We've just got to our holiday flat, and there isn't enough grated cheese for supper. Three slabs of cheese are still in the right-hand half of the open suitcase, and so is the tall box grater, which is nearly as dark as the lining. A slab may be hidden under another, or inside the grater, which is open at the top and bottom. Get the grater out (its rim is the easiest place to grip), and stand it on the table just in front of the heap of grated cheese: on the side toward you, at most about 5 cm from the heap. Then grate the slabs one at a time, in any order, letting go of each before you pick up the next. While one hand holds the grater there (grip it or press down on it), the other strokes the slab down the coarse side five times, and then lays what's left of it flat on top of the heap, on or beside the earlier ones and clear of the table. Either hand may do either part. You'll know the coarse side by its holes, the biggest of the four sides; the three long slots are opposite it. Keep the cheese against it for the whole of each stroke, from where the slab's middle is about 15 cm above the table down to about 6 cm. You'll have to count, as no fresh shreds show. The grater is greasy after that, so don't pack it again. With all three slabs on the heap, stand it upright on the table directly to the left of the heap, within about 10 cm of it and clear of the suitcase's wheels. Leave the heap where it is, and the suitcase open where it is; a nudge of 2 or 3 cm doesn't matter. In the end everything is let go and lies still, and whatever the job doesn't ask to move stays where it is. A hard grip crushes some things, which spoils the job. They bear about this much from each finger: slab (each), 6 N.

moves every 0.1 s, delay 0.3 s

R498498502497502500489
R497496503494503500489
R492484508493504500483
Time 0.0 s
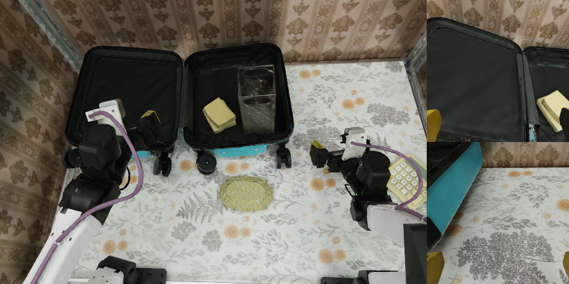C565 R563701343480536591598510518093 L432656343499539592599485508093

R489467515496505500489
R487453520498506500483
R487451520497507500488
R486453517495508499483
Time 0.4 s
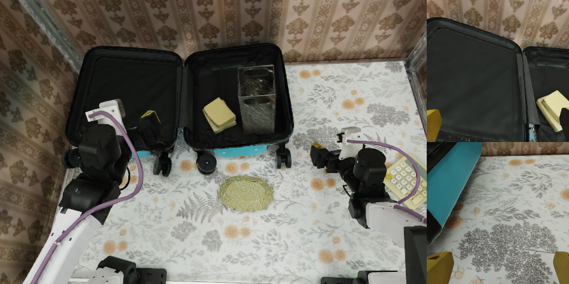C565 R561701343480543588598510517075 L432656343499539592599485508093

R486454515494509499489
R486452514493509499483
R486450514493510498489
R485450514493510498494
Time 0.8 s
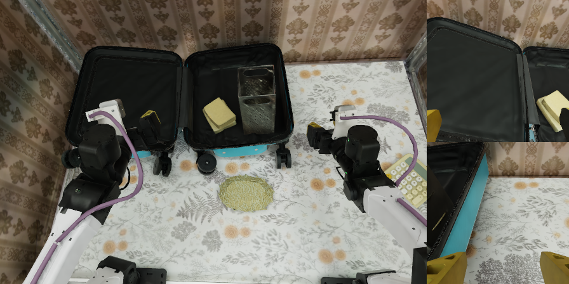C565 R554687351483544588598510514054 L432656343499539592599485508093

R484455514492510497500
R482466514490510495500
R481472514490510494500
R477479513490510492500
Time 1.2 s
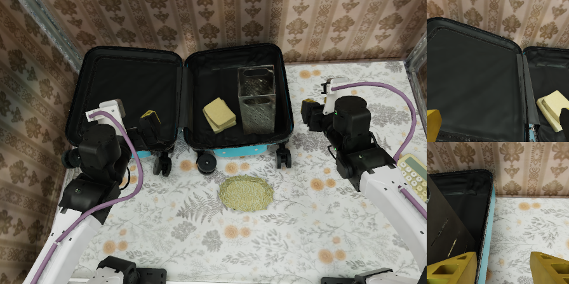C565 R547667358487545589599509509041 L432656343499539592599485508093

R474482513491509491500
R472490512492508490500
R471496511493508490500
R473499509495507491500
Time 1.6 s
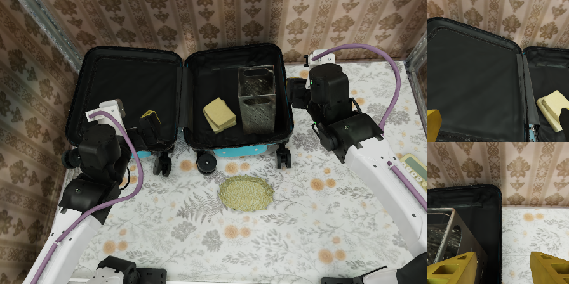C565 R537655365494550587600505504041 L432656343499539592599485508093

R475499510497505492500
R487499505498505494500
R498498502499505496500
R505498499499505498500
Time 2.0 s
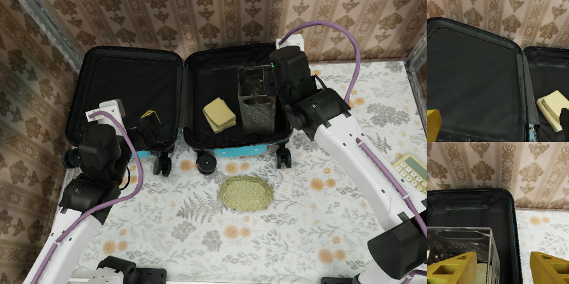C565 R524652370499554584600498502041 L432656343499539592599485508093

R506497500500504499500
R504495501500504499500
R503495501501503499500
R503496501501503500500
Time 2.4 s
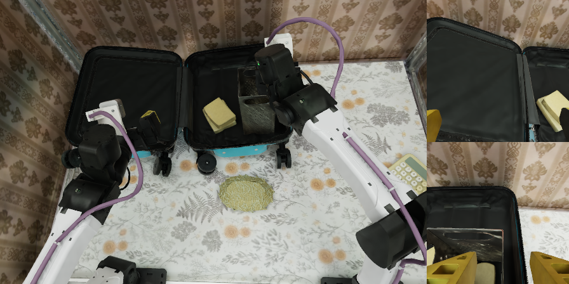C565 R521653371502556583600494501041 L432656343499539592599485508093

hold
hold
hold
hold
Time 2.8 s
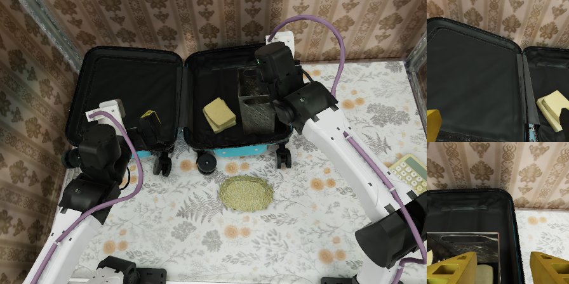C565 R522652371504555584600494499041 L432656343499539592599485508093

R498501500
R498501500
hold
hold
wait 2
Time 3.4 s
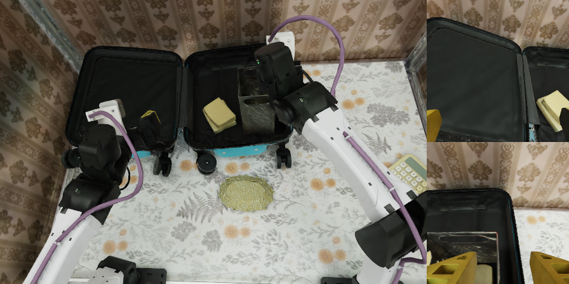C565 R522652371505555583600494498041 L432656343499539592599485508093

R499511506498499500500
R499522512495499499500
R499528517496499500495
R499529518497499500495
R502523514498499501487
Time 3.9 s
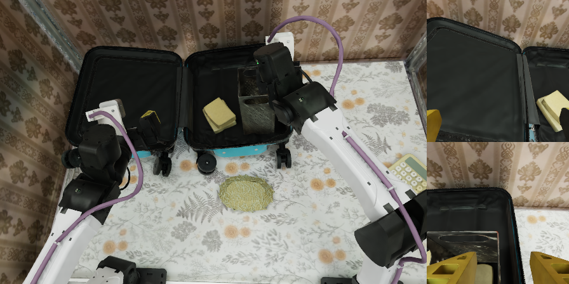C565 R522653371505556583600493498041 L432656343499539592599485508093

R504519512500499502490
R504513510500499502486
R503510507500498502491
R502506506501498502495
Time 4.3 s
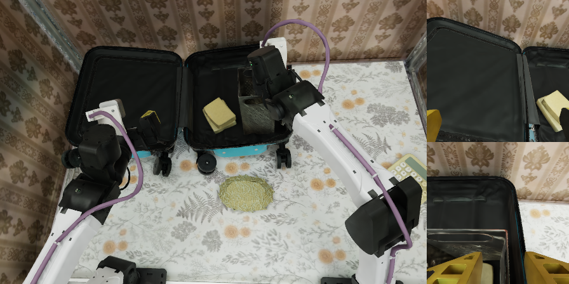C565 R521662375507560580600491498029 L432656343499539592599485508093

R501505506
R502505506
R502505505
R502504504500499501481
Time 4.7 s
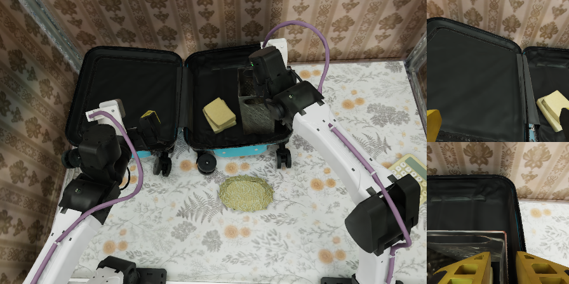C565 R521664375507560580600491498018 L432656343499539592599485508093

R501501502501499501481
R499498501501499500495
R499498501
hold
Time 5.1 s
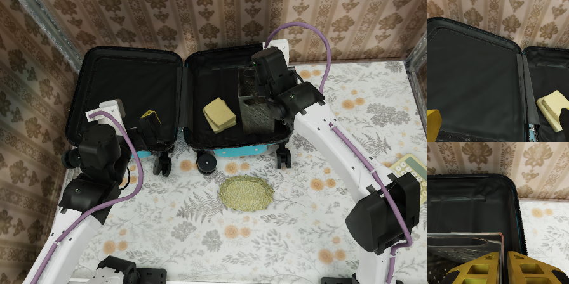C565 R522665376506560580600493498004 L432656343499539592599485508093

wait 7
R500483502503501502498
R500467503505501503498
R500457502504501503498
R501447500503501502498
R496432496504499506498
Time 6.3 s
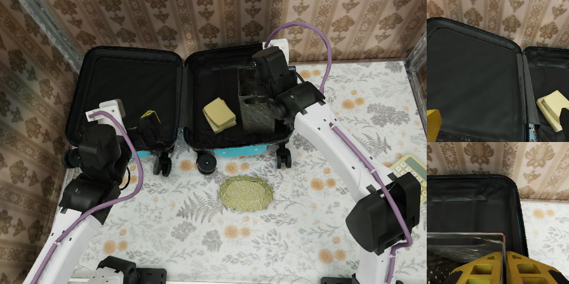C565 R522665377505560580600493499002 L432656343499539592599485508093

R492426491505496509498
R486421476506488514498
R481420461506481517498
R478433440502474515498
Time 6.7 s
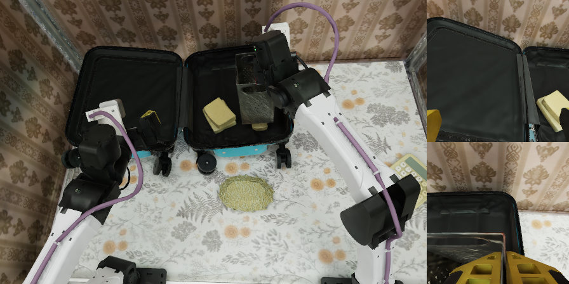C565 R521651379503556583600495500002 L432656343499539592599485508093

R479429421503469514498
R480433405504467513498
R479445396503465511498
R475466397503463508498
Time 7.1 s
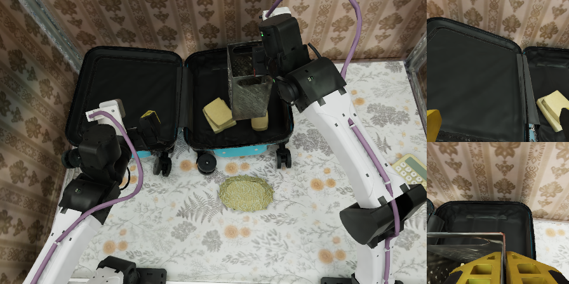C565 R516639373486556582599504514002 L432656343499539592599485508093

R473483403502463506498
R473499410504463504498
R473502415506463504498
R475504418509464505498
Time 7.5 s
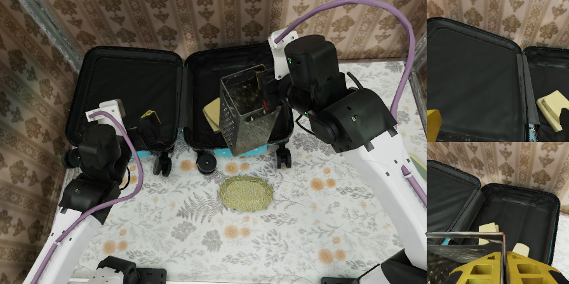C565 R511630345460556573590509543002 L432656343499539592599485508093

R476501420511465507498
R478501427512467508498
R479500433511469509498
R481504444510473509498
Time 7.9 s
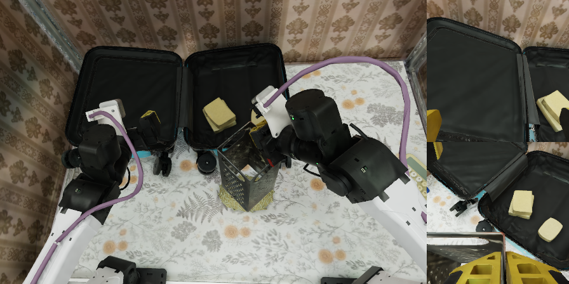C565 R505643320443562554571506570002 L432656343499539592599485508093

R484508451509476508498
R488511460507481507498
R490511468505485507498
R493508477503490507498
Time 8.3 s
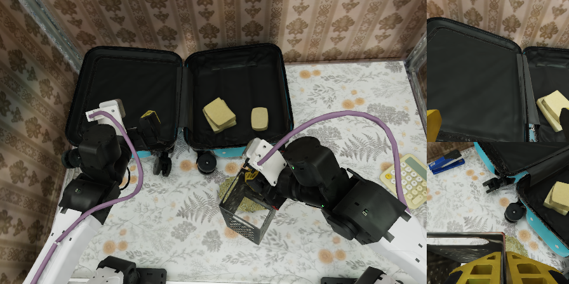C565 R501655301431561539550501587002 L432656343499539592599485508093

R496506483502493506498
R495493488502494508498
R494482490502495509498
R493474492503496510498
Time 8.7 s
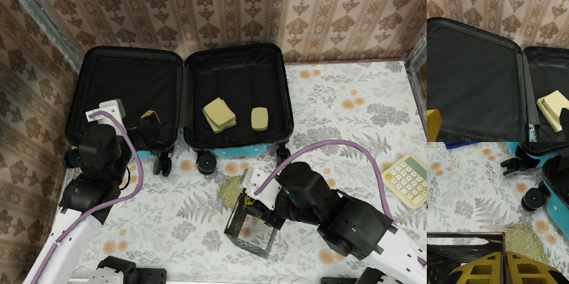C565 R501668293430565531540498592002 L432656343499539592599485508093

R493473492502496510498
R494475491502496510498
R494475491502496510498
R494477492501496509498
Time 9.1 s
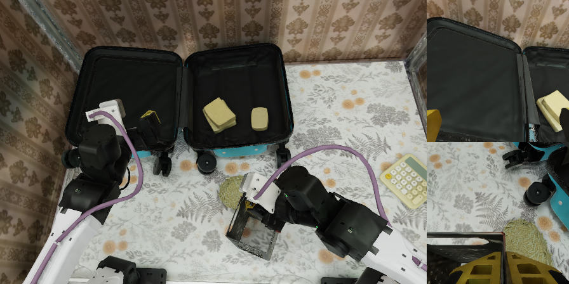C565 R501671293431565531539498592002 L432656343499539592599485508093

R495485494500497506498
R496493497499499503498
R498496499
R499496500
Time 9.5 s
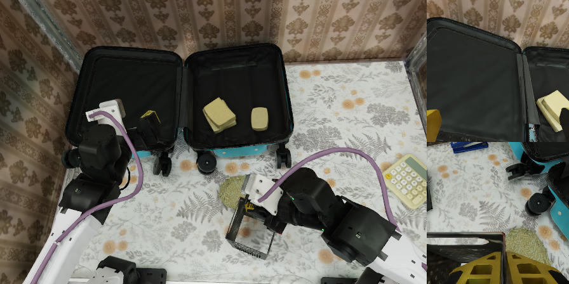C565 R500667291426560530536498593002 L432656343499539592599485508093

R499496502
R500496502
R499496502
R500496502
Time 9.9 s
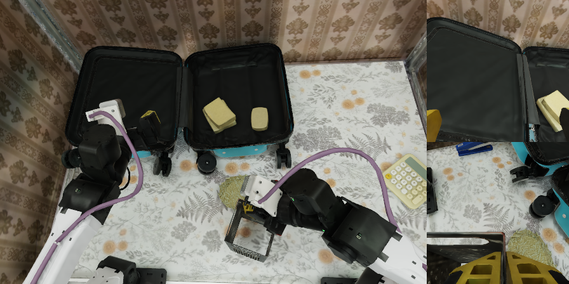C565 R500666290425559529535499594002 L432656343499539592599485508093

R500497502
hold
hold
hold
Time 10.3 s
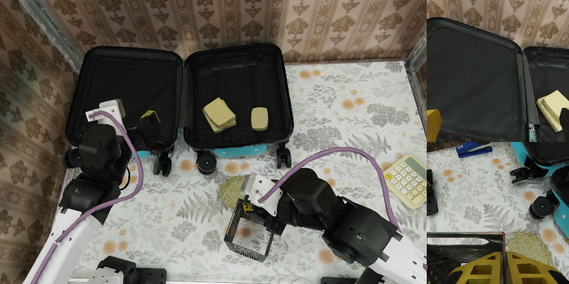C565 R499665290424559529535500594002 L432656343499539592599485508093

hold
R500507501
R500513501
R500519500
R501526499
R503531498498500497498
R503529497498500498498
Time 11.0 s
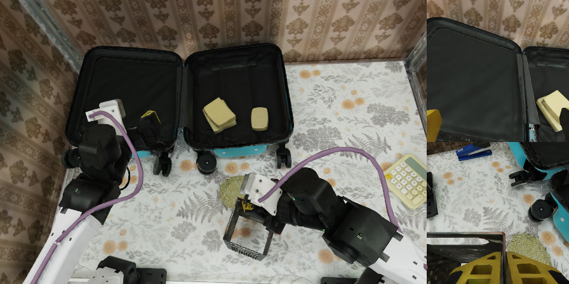C565 R499664291423557530535499594002 L432656343499539592599485508093

R503523498
R503521498
R504518497498500498498
R504518497498500497498
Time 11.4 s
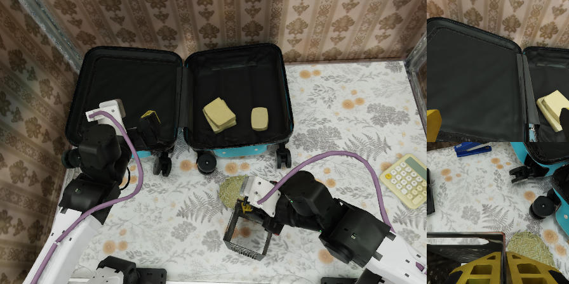C565 R499670291424558529535499594002 L432656343499539592599485508093

R504516496498500498514
R504515496498500498510
R504516496498499498525
R506523494496499495517
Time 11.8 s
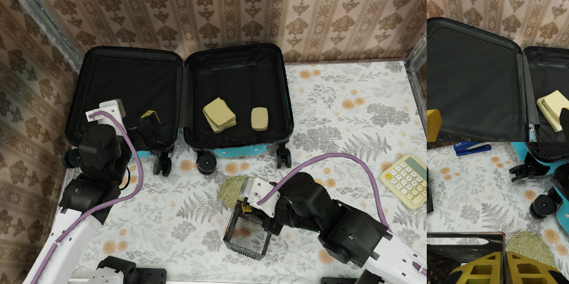C565 R499671291424557530535499593003 L432656343499539592599485508093

R507527494495499493510
R508529494495500492500
R508527495495500493500
R507522496496500494500
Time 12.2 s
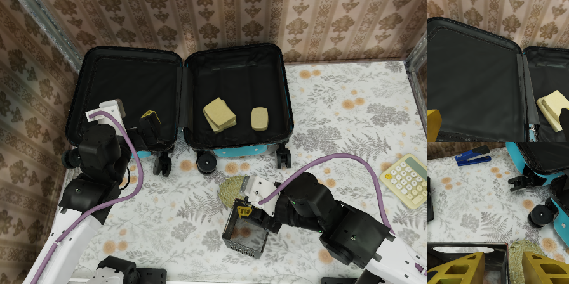C565 R497668291421553531535498594028 L432656343499539592599485508093

R505514497497500495500
R504509498498500496500
R503498498499500497500
R502489499
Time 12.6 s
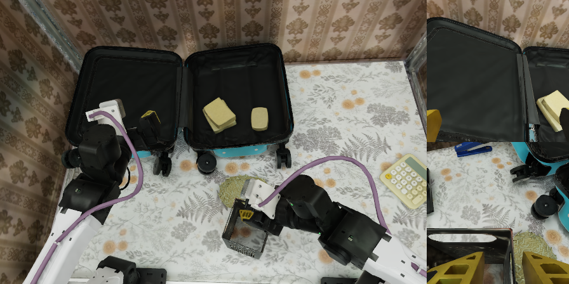C565 R499673290423556529535500594029 L432656343499539592599485508093

R501472501 L508504488497500502487
R500457503 L517509475493499503487
R495455529501507500500 L532510459491501505480
R491466552501514499500 L539506449491502505486
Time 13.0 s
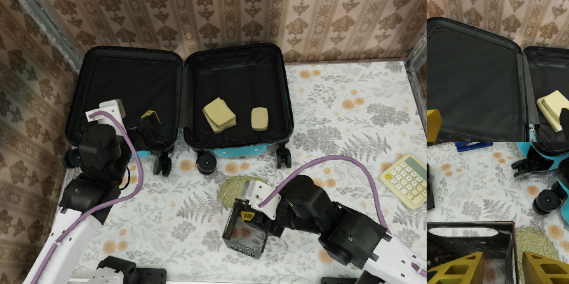C565 R500673289424559528535501594029 L433656343499539592599485508090

R491492571499520497500 L541503444493503506479
R492507578498522497500 L540501444493503506486
R492512581499523498500 L540496444495504505480
R489507585503524501500 L539493446496504504486
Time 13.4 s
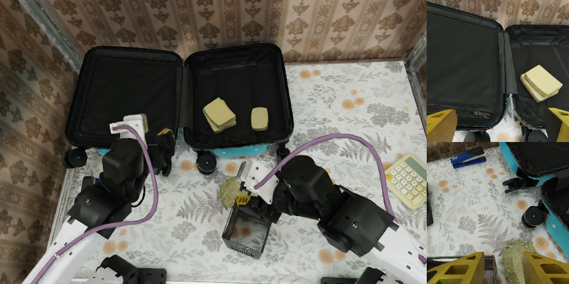C565 R497661298425558533540500592029 L448661331506547588599490499064

R487502587506524503540 L539496448496504505492
R487501588507524504540 L540500450496504506500
R488501588508524504535 L536501454497504507500
R489503586508523504515 L532499457499503506500
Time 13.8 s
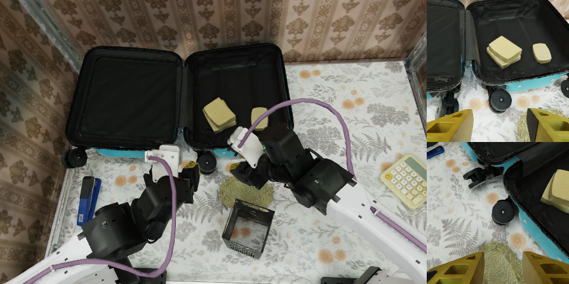C565 R495671319438567541557503582038 L468661311518553583598493483041

R489505579509521504508 L526497463500502505500
R489507573509519503500 L524496467501502504500
R489510563509515503500 L520494473502501504500
R489512556510513503500 L519494476502502504500
